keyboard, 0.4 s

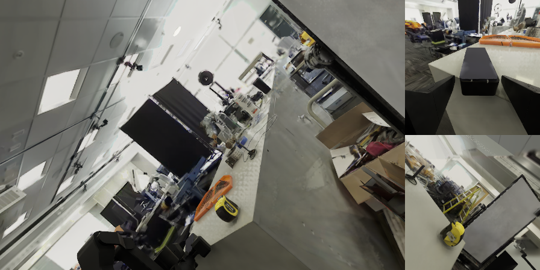R -440 326 805, -7 23 97, 100 0 8, 70. Camera 342, -8 7 99, 65 76 0

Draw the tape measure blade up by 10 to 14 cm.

> d1 r8 s8 x2
